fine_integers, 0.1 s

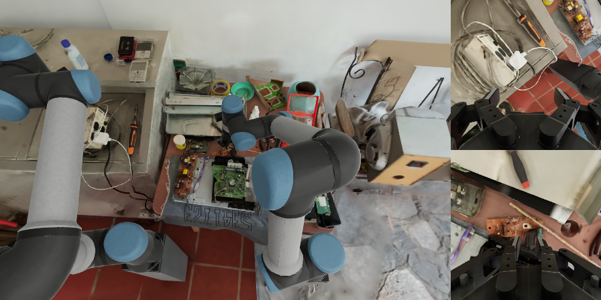R 457 -2 63, 0 0 -100, 41 -91 0, 26. L 332 504 378, -1 0 -100, -67 -74 1, 85. Camera -135 -11 1067, 49 3 -87, 5 -100 0
45728,-221,6311,30712,6538,43,2608,33175,50407,37771,29289,-11203,-120,8491

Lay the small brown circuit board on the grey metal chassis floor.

45877,-745,5664,30703,6574,31,2623,33177,50413,37762,29295,-11202,-122,8489
